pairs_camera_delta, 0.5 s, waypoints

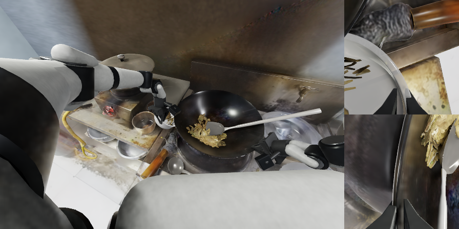R 357 143 558, -32 22 92, -49 -87 4, 6. L -54 37 651, 2 89 45, -65 35 -67, 7. Base. Camera 678, -3 -68 -73

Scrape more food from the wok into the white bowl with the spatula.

R: position x=-13 y=+9 z=-12 rotation rx=-0.4 ry=+4.7 rz=+4.1 grip=-6 | L: position x=+0 y=+0 z=+0 grip=-7 | base forward=+0 left=+0 turn_left=+0.0
